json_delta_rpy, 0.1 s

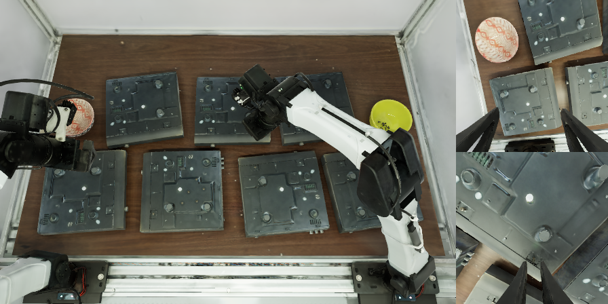R 382 -72 57, 18 15 -97, 65 -76 0, 17. L 265 362 163, 32 -4 -95, -13 -99 0, 87. Camera -1 6 861, 36 0 -93, 0 -100 0

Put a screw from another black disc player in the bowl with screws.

{"right": {"position": {"x": -0.2, "y": -0.2, "z": -3.4}, "grip": 0.21}, "left": {"grip": 1.00}}
